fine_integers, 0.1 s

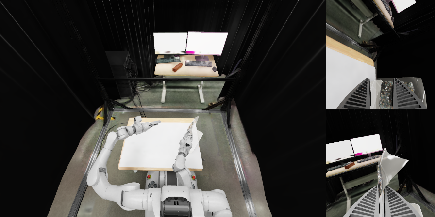R 530 -158 268, 92 -36 -16, -39 -90 -21, 9. L 588 126 315, 55 -71 -44, -5 -55 83, 45. Camera -86 36 1322, 64 4 -77, 3 -100 -3
52965,-15803,26755,22260,-6711,19637,903,58762,12644,31496,20677,2829,6544,4460

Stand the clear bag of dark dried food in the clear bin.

51251,-18453,26279,22240,-7390,19814,0,58761,12642,31499,20664,2831,6533,4605
